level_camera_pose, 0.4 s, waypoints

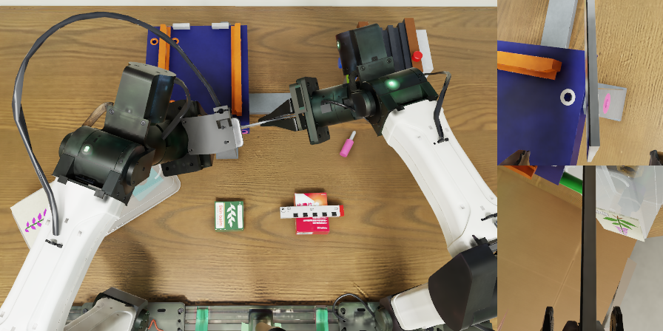R 35 626 294, -87 50 0, 22 38 -90, 3. L -66 621 268, 43 78 44, 20 39 -90, 46. Camera 890, 1 94 33, 100 -1 0
R509657324413550500522538410003 L484655317543578544520539410046

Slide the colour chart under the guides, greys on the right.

R509657324413550500522538410000 L486661320542580543521537410046
